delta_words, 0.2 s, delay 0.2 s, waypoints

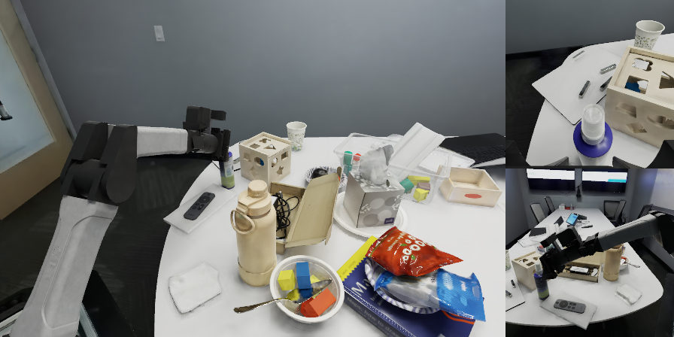R -128 428 775, 25 48 84, 96 1 -29, 50. Camera 569, -2 52 85, 100 4 0

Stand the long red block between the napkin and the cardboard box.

R right 43 up 80 near 107 tipnear 4 cw 19 tipleft 8 open 18
